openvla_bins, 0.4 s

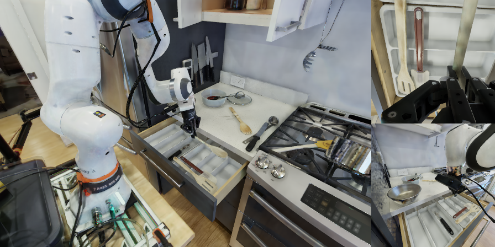R 42 63 948, 21 90 38, 70 -41 59, 10. Camera 637, -2 -82 -58

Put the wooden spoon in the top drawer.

124 161 145 127 132 130 0
